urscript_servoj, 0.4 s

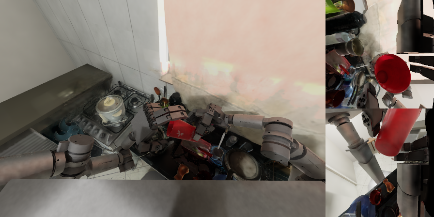R joints 128 -71 38 113 31 -64 -105, 285 -138 417, -77 50 -39, -43 4 90, 45, tips -104 -27 156, -139 -105 135, -102 -111 137, -51 -80 42, -34 -101 42. L joints -124 -116 24 8 121 -101 -7, 302 -32 445, 27 -81 -53, 70 -22 68, 126, tips -106 23 157, -174 158 137, -151 180 139, -46 83 41, -28 103 40. Torso joints 121. Base. Camera 36 1 895, 66 1 -75, 1 -100 -1
servoj([2.2382, -1.2404, 0.6677, 1.9724, 0.5386, -1.1229, -1.8245]) # right
rq_move(183) # right
set_thumb([-0.104, -0.027, 0.156]) # right
set_index([-0.139, -0.105, 0.135]) # right
set_middle([-0.102, -0.111, 0.137]) # right
set_ring([-0.051, -0.080, 0.042]) # right
set_little([-0.034, -0.101, 0.042]) # right
servoj([-2.1718, -2.0211, 0.4256, 0.1343, 2.1142, -1.7687, -0.1160]) # left
rq_move(64) # left
set_thumb([-0.106, 0.023, 0.157]) # left
set_index([-0.174, 0.158, 0.137]) # left
set_middle([-0.151, 0.180, 0.139]) # left
set_ring([-0.046, 0.083, 0.041]) # left
set_little([-0.028, 0.103, 0.040]) # left
set_torso([0.121])
set_base([0.000, 0.000, 0.0000])

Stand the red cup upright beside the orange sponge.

servoj([2.2393, -1.2404, 0.6677, 1.9728, 0.5391, -1.1238, -1.8244]) # right
rq_move(200) # right
set_thumb([-0.104, -0.028, 0.156]) # right
set_middle([-0.103, -0.111, 0.136]) # right
set_little([-0.035, -0.101, 0.042]) # right
servoj([-2.1621, -2.0498, 0.5258, 0.1093, 2.0163, -1.7675, -0.1069]) # left
rq_move(67) # left
set_thumb([-0.106, 0.024, 0.157]) # left
set_index([-0.174, 0.159, 0.137]) # left
set_little([-0.029, 0.103, 0.040]) # left
set_base([0.000, 0.000, 0.0001])
